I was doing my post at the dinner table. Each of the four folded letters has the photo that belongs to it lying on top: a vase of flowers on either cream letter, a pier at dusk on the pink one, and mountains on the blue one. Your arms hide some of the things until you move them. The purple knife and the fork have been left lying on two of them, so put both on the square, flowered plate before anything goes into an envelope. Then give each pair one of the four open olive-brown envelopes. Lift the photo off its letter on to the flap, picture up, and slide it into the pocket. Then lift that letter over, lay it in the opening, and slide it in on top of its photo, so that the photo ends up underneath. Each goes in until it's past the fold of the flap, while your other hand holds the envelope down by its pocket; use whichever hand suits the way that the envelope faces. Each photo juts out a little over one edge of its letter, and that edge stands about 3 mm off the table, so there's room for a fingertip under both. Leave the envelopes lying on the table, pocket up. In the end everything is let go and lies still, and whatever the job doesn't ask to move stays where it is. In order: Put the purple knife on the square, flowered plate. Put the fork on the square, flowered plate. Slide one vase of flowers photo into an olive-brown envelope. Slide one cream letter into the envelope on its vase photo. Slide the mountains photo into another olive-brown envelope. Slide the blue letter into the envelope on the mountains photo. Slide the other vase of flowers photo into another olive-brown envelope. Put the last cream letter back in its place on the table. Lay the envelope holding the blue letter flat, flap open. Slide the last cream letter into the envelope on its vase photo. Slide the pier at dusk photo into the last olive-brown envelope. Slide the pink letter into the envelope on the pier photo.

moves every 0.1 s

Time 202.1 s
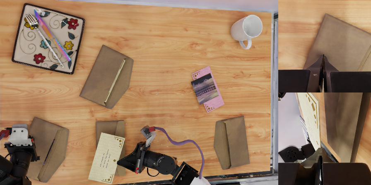C600 R514697180414547518547588494001 L441707203501580560600498501000

R445510497498511497499 L499513493495499500500
R447514496497511496499 L498513493495498500500
R449518494496510494499 L499513493495499500500
R453523495496509492499 L499513493495499500500
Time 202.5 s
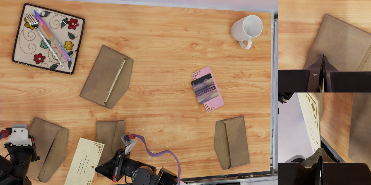C600 R494695175414546521545589491001 L441707203501580560600498501000

R457527496496508490499 L499513493495499500500
R465530502495507487499 L499513493495499500500
R473534506494505485499 L499513493495499500500
R478534512494504484499 L499513493495499500500
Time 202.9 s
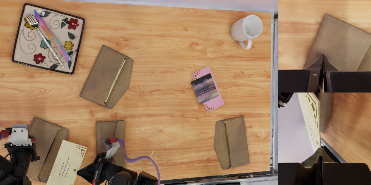C600 R480697174417551522549586487001 L441707203501580560600498501000

R481533514495503484499 L499513493495499500500
R487531512496503487499 L499513493495499500500
R494529510498503490499 L499513493495499500500
R502528507499503492499 L499513493495499500500
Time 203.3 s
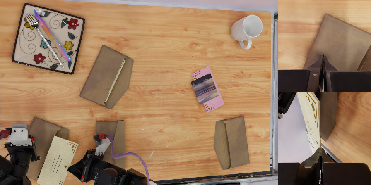C600 R473698177420556521554583485001 L441707203501580560600498501000

R505526506499502493499 L499513493495499500500
R505523505499502494499 L499513493495499500500
R504520505500502495499 L499513493495499500500
R503519505500502496499 L499513493495499500500
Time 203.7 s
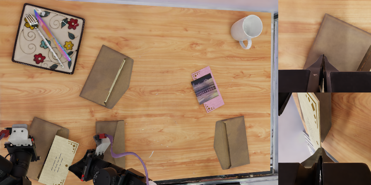C600 R474700177421558521556582484001 L441707203501580560600498501000

R503518505500502496499 L499513493495499500500
R503517505500502496499 L499513493495499500500
R503511504500501497499 L499513493495499500500
R501504503 L499513493495499500500
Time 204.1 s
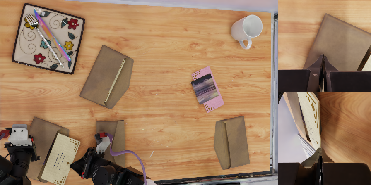C600 R475705177424561522559579483001 L441707203501580560600498501000

R500498502 L499513493495499500500
R499497501 L499513493495499500500
L499513493495499499500
L499513493495499500500
L499513493495499500500
R498500501498501501499 L499513493495499500500
R496501502495502502499 L499513493495499500500
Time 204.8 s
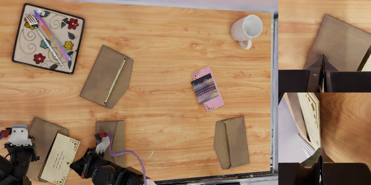C600 R474705177424561522558579483001 L441707203501580560600498501000

R495502503496502502499 L499513493495499500500
R495504503496502501499 L499513493495499500500
R497504502497501501499 L499513493495499500500
R498503502 L499513493495499500500
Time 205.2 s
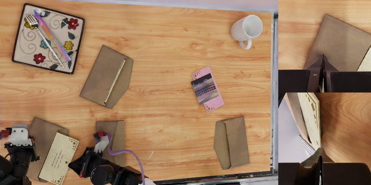C600 R473705178424561522558579481001 L441707203501580560600498501000

R499501502 L499513493495499500500
L499513493495499500500
L499513493495499500500
L499513493495499500500
L499513493495499500500
L499513493495499500500
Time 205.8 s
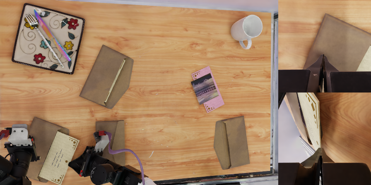C600 R473706179424561522557579480001 L441707203501580560600498501000

L499513493495499500500
R499498499 L499513493495499500500
R499498498 L499513493495499500500
R499499499 L499513493495499500500
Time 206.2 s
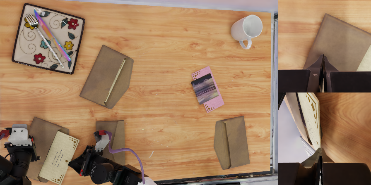C600 R473706179424561522557579479001 L441707203501580560600498501000

L499513493495499500500
L499513493495499500500
L499513493495499500500
R495500502 L499513493495499500500
R491501505500499499499 L499513493495499500500
R480502510502499501499 L499513493495499500500
R473505513504500502499 L499513493495499500500
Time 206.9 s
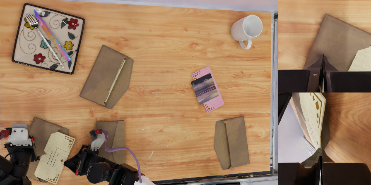C600 R468705180422558522555581480001 L441707203501580560600498501000

R471510515504500502499 L499513493495499500500
R470511515505500502499 L499513493495499500500
R474510513504499501499 L499513493495499500500
R478510512503499499499 L499513493495499500500
